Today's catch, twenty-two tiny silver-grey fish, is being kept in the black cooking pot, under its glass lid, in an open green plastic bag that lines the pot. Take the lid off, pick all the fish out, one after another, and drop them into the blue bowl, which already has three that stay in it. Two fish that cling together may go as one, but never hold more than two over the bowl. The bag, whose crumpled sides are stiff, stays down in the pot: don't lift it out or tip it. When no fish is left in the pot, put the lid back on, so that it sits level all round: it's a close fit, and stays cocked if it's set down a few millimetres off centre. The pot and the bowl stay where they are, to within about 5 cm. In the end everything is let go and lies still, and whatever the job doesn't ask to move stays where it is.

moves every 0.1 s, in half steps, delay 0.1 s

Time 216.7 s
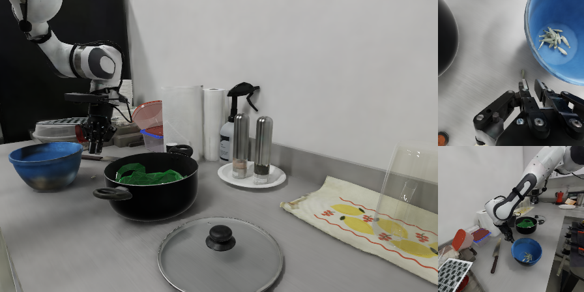C517 R395575463489593465404499529019e379453383

R504498500
R504496498
R502496496
R500498496
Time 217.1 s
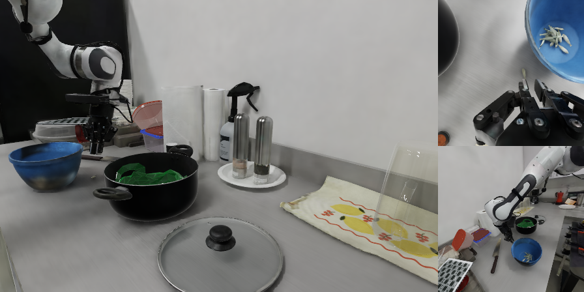C517 R396575464489593465404500529019e379454384

R500498496
R498498496
R498498496
R498498496
R498498496
R496520486
R495544476
R495556474
R496562478
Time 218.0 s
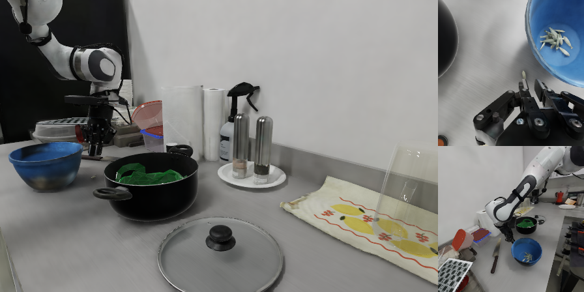C517 R395578461489593464404500529019e379455384

R496560484
R497558488
R499556490
R499556490
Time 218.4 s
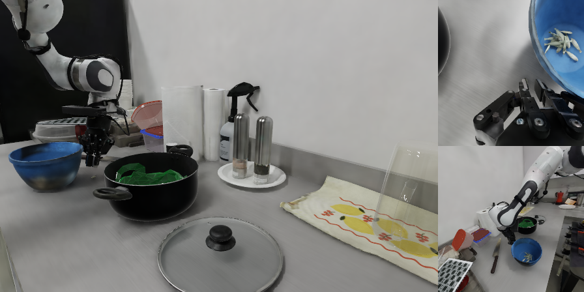C517 R394584458489592463404500529019e379456384

R501544494
R502532500
R502520504
R503512508
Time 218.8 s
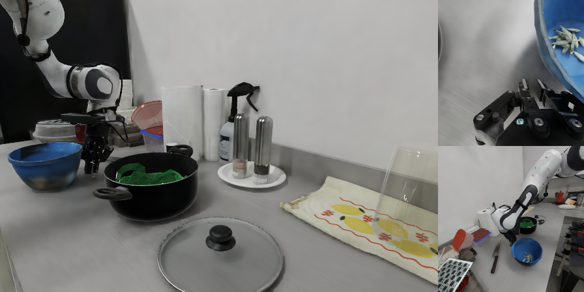C517 R393590456488592463404500529019e379457385

R503510508
R503512508
R502514504
R502514500
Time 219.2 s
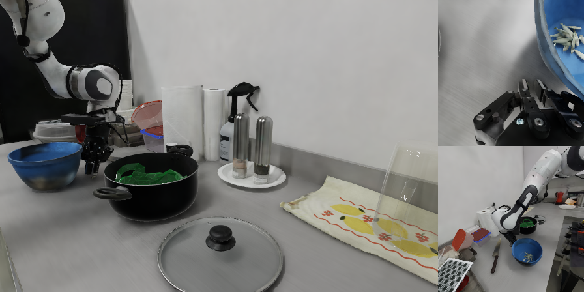C517 R393590457489593465404499529019e379457385

R504514498
R504512496
R504512498
R504512498
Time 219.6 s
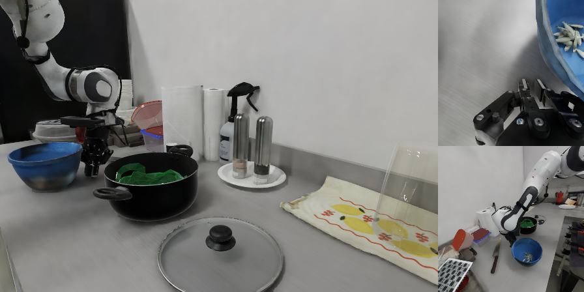C517 R393592456489593465404499529019e380458385

R506510499
R506508499
R506506499500502498481
R506504499500502498481
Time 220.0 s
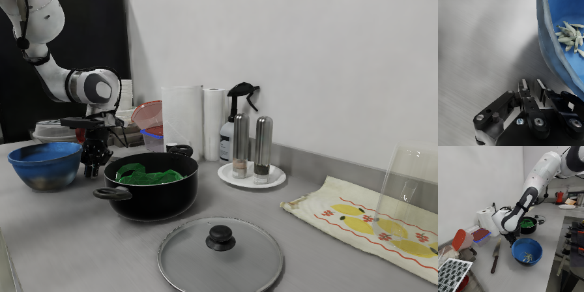C517 R393593456489593465404499529017e380458385

R506506499500500500485
R504506502500500500494
R504506502500500500495
R504504502500500500495
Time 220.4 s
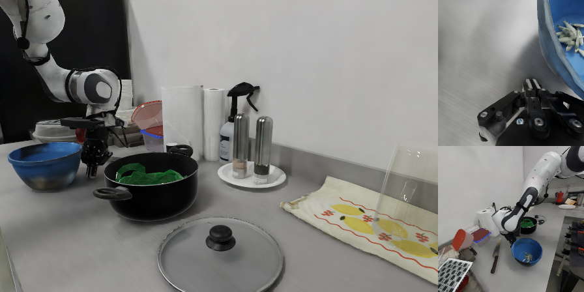C517 R393593456489593465404500529005e380458385

R507486507500500500495
R507468513
R506450519
R503434524
R501414526
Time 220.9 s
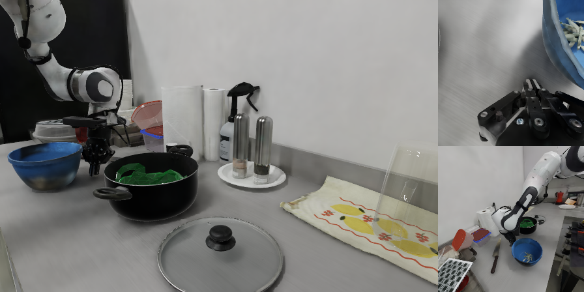C517 R396590458490594466404500529005e380458385

R499400526
R499390526
R497388526
R496390521508500499495
